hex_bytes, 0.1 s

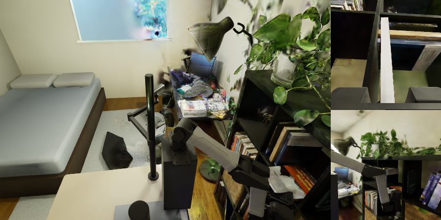R 581 803 478, 55 1 83, -4 -100 4, 14. Camera 838, 0 56 83, 100 0 0

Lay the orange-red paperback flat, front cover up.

7FE7FC8018067EF7FFFFF
